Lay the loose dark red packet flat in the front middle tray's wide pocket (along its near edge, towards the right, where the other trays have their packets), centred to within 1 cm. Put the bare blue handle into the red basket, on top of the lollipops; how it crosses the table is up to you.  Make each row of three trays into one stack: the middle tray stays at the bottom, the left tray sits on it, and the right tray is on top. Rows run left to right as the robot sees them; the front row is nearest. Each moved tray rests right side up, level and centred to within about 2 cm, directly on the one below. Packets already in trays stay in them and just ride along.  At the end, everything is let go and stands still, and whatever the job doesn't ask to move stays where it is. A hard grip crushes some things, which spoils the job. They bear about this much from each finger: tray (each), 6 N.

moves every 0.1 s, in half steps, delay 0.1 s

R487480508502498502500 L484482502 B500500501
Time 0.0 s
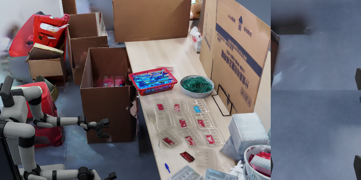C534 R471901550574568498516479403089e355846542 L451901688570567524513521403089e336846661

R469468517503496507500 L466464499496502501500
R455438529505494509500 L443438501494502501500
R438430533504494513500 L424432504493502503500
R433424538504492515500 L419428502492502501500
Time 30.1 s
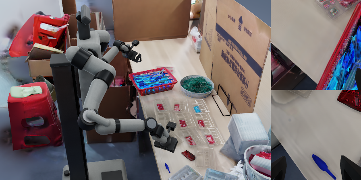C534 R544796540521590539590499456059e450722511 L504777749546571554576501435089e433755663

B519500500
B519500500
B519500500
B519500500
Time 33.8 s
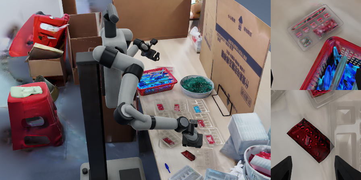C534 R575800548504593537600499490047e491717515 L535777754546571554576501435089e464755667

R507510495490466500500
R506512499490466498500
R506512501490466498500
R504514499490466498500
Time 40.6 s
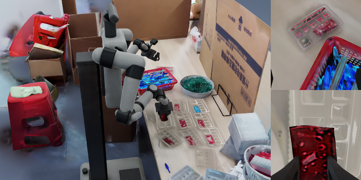C534 R544808621500598519600498509029e489745546 L535777754546571554576501435089e464755667

R498518502
R497514506
R495514505
R493514505499504504500
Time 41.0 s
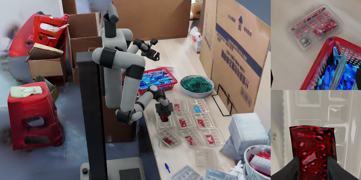C534 R544811621501598518600497508029e489746547 L535777754546571554576501435089e464755667

R495512505
R497504504
hold
R496502497
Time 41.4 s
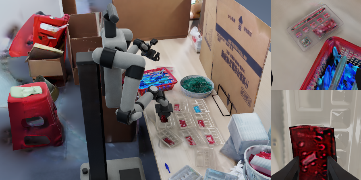C534 R544813622500598518600498507029e489747549 L535777754546571554576501435089e464755667

R496502497
R496500497
R498500498
hold
R497504495
R493508493
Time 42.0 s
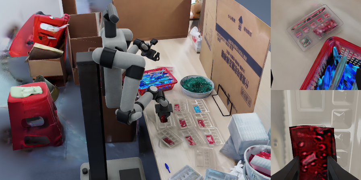C534 R543813622500598518600499507029e489747549 L535777754546571554576501435089e464755667

R495512495
R498514498
R502512498
R502508500
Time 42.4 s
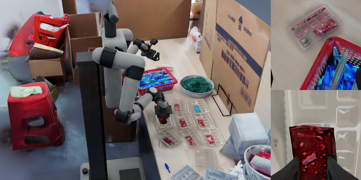C534 R542816620500599517600499505029e488747549 L535777754546571554576501435089e464755667

R502502502
hold
R502500502502498500514
R502500502502498500512
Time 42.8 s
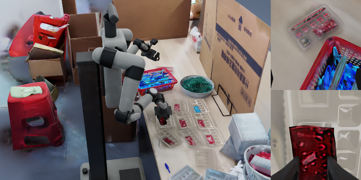C534 R542816621500598517600499506033e487747549 L535777754546571554576501435089e464755667

R502498502500500498508
hold
hold
hold
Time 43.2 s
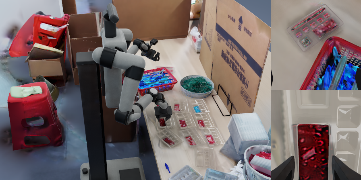C534 R543816621500598518600499506041e487747548 L535777754546571554576501435089e464755667

R500476500
R500454500
R501438478502498500495
R510438447500496500495
R508468422500496500500
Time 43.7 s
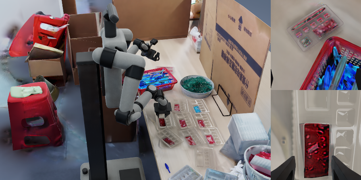C534 R543807618500598520600498507036e487744544 L535777754546571554576501435089e464755667

R500492421
R494504420500494502500
R487504425501492504500e486452435
R498500423502494500500e492446436
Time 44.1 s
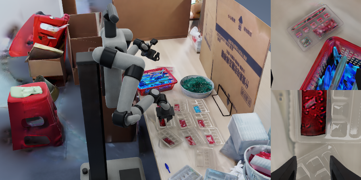C534 R543806603498598521600500509036e485737532 L535777754546571554576501435089e464755667

R498500421502494498500
R493502424502494500500
R489504425502492502500
R491502428502492502500
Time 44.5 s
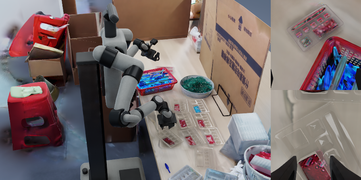C534 R545807587499597523599498512036e483726521 L535777754546571554576501435089e464755667

R493500426502492502500e515424452
R491500428502492502500e527414456
R496500422500492502500
R497506417498494502500
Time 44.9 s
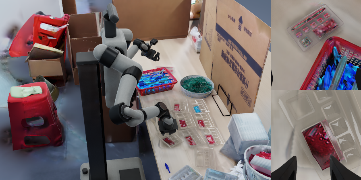C534 R545806573498597526599497516036e487712513 L535777754546571554576501435089e464755667

R490506422499494504500
R492506420499494504500
R499502417500492502500
R498500419500492502500
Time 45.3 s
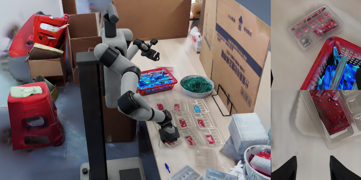C534 R544808559496596528598499519036e496696510 L535777754546571554576501435089e464755667

R502498421500494500500
R510496423500494498500
R506498422500496500500
R504496424502496502500
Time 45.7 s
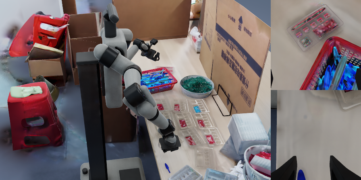C534 R544808543494596529597499523036e501689511 L535777754546571554576501435089e464755667

R502498432502496500500
R503498440500496500500
R499500455502496502500
R498500463
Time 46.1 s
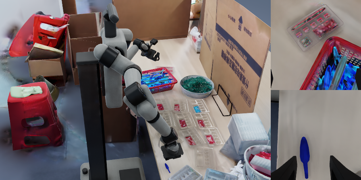C534 R546808531494595531597498524036e501688511 L535777754546571554576501435089e464755667

R497502469500496502500
R494502485
R495508493
R496512499
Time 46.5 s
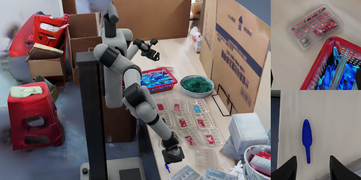C534 R546809527494595531597498525036e500690510 L535777754546571554576501435089e464755667

R492514499
R490516498
R494514499
R496514499
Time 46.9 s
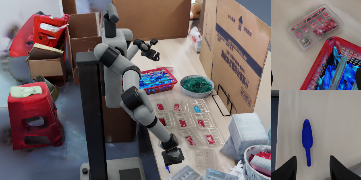C534 R546812527494595531597498525036e497694510 L535777754546571554576501435089e464755667

R494510499
R492504499
R494498499
hold
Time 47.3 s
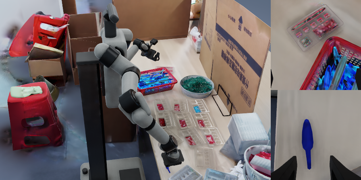C534 R546813527494595531597498525036e495697510 L535777754546571554576501435089e464755667

hold
R496498501
R489508506500494502500
R482518509500492500500
R486524512
R488528512
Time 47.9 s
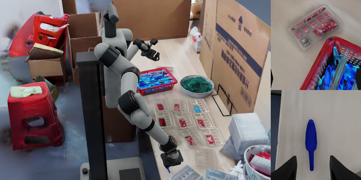C534 R543816528493595530596498529036e493700510 L535777754546571554576501435089e464755667

R496524512
R497520506
R499514504
R504508503
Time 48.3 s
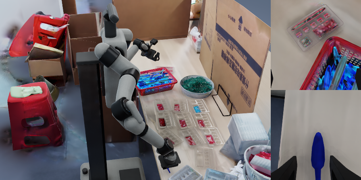C534 R541821530492595530596499529036e487708510 L535777754546571554576501435089e464755667

R508500501
R506498499
R502500498500500502473
R500500498500500502473
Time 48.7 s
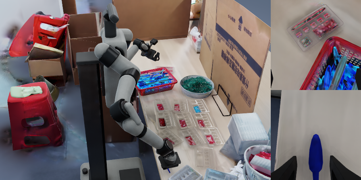C534 R542821530492595530596499529024e486710511 L535777754546571554576501435089e464755667

R500498500500500500485e506494499
hold
hold
hold
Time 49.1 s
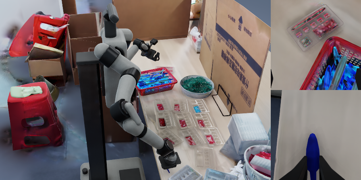C534 R542821530492595530596499529012e487708511 L535777754546571554576501435089e464755667

R502478500500502500506
R502456500
R514440512498504500500
R523436524498508502500
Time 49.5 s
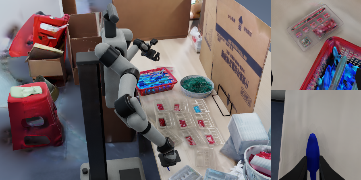C534 R542815531492595532596499526013e493700510 L535777754546571554576501435089e464755667

R521456519
R517478505
R505496495
R499500496
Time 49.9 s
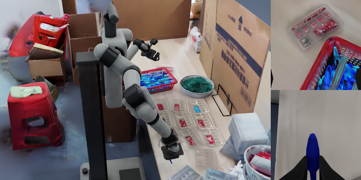C534 R545809535493594532597499525013e500690510 L535777754546571554576501435089e464755667

hold
hold
R501500496
hold
hold
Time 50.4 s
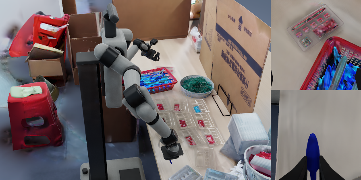C534 R545809534493594532597499525013e500691510 L535777754546571554576501435089e464755667

R517496523502510500500
R535492550504518501500
R542488571508518501500
R537488576510518502500
R536492568508520501500
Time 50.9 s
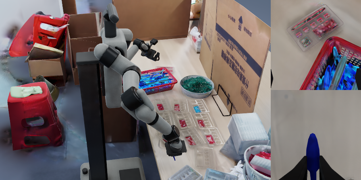C534 R553808542498594534599498511013e496697510 L535777754546571554576501435089e464755667

R533492574508520501500
R535492574508520499500
R541488575508520499500
R552482571509518497500
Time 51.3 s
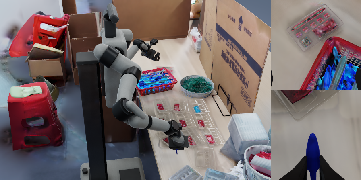C534 R558809555501593537600501494013e488711512 L535777754546571554576501435089e464755667

R556478573509518495500
R552480571507518495500
R548480572507516497500
R550482572507518497500
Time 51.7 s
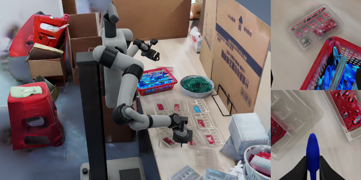C534 R567807567508591540598500481013e489722518 L535777754546571554576501435089e464755667

R552480573507518495500
R550480568507518495500
R549482560507518495500
R545484551505516495500
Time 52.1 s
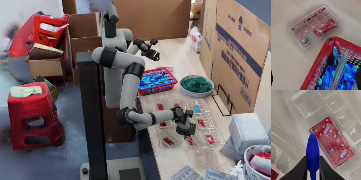C534 R575805580513589543595501468013e492730525 L535777754546571554576501435089e464755667

R536488542503514494500
R529488535503510496500
R526490526503508496500
R523490520501506496500
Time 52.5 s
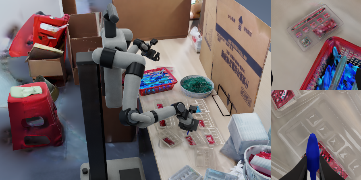C534 R580804587518588543592501461013e495734530 L535777754546571554576501435089e464755667

R517492519500506498500
R516494517
R518492515501504496500
R516492513
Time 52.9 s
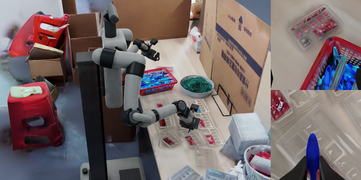C534 R582804589520588543590501457013e496736533 L535777754546571554576501435089e464755667

R514492516500504498500
R512494512
R511492506
R508494501
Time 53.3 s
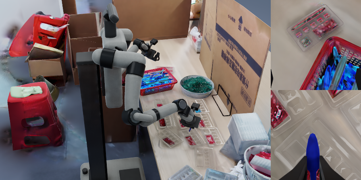C534 R583803592520588543590501456013e497737534 L535777754546571554576501435089e464755667

R506494499
R506494499
R506494499
R506494501
R504496501
R504496501
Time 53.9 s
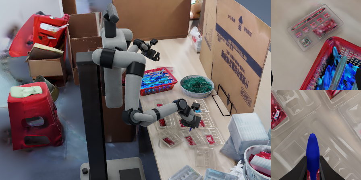C534 R583803592521588543590500456013e497737534 L535777754546571554576501435089e464755667

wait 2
B495500500
B490500500
B485501500
B482501500
B481501500
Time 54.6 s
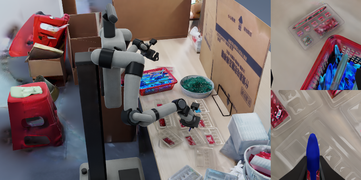C534 R581803591521588543590500456013e495737534 L533777754546571554576501435089e462755667

B481501500
B481502500
B481502500
B481502500
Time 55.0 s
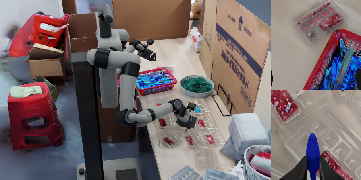C534 R576803591521588543590500456013e490737534 L528777753546571554576501435089e457755666

B480502500
B480502500
B480502500
B480502500
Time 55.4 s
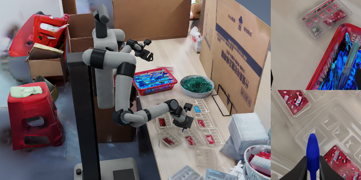C534 R571803590521588543590500456013e485737533 L523777753546571554576501435089e451755666

B481502500
B481502500
B481502500
B481502500
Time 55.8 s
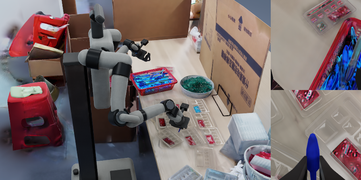C534 R566803590521588543590500456013e480737533 L518777752546571554576501435089e446755665

B481502500
B481502500
B481502500
B480502500
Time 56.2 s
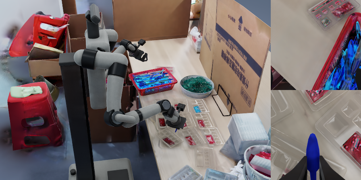C534 R561803589521588543590500456013e475737532 L513777752546571554576501435089e441755665

B480502500
B480502500
B480503500
B481503500
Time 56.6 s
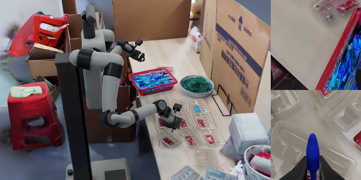C534 R556803589521588543590500456013e470737532 L507777751546571554576501435089e436755665

B481502500
B481502500
B481502500
B481502500
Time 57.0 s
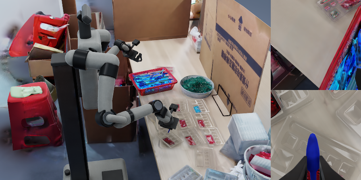C534 R551803588521588543590500456013e465737531 L502777751546571554576501435089e431755664

B481502500
B481502500
B480502500
B480502500
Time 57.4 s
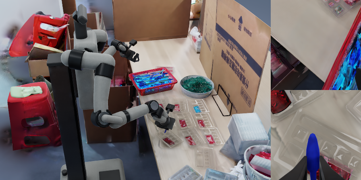C534 R546803588521588543590500456013e460737531 L497777751546571554576501435089e426755664

B480502500
B480502500
B486502500
B491502500
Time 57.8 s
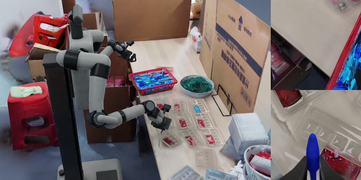C534 R540803587521588543590500456013e455737531 L492777750546571554576501435089e422755663

hold
hold
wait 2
R494496523502500498500
R491494545502498498500
